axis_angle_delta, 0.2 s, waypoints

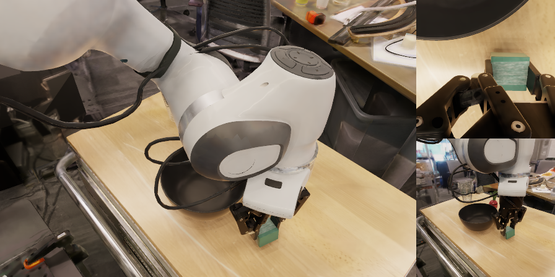R 483 -194 27, -1 0 -100, 95 -32 -1, 39. Camera 211 -345 542, 48 53 -70, 74 -67 0

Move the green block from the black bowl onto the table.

position: 0.4 -0.4 -0.5; rotation: 0.17 -0.47 -0.87 0.4; gripper: 0.0
